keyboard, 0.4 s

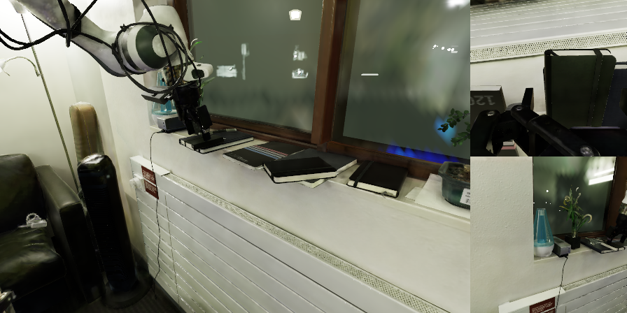R -111 205 735, 19 97 15, -62 0 79, 88. Camera 250, -1 34 94, 100 2 0

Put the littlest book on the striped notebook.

> d1 f4 w1
